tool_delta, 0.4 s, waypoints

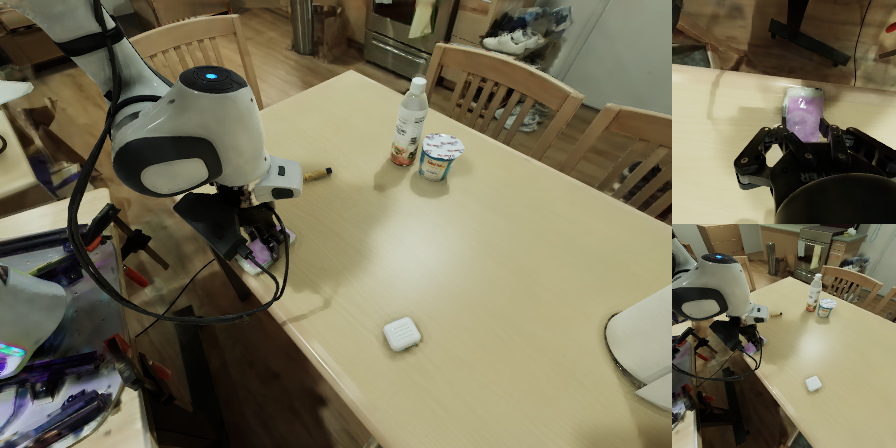R -137 512 343, 0 100 0, -76 0 65, 57. Camera 526, 1 78 62, 100 -1 0

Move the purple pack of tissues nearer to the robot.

R499501501500501501460
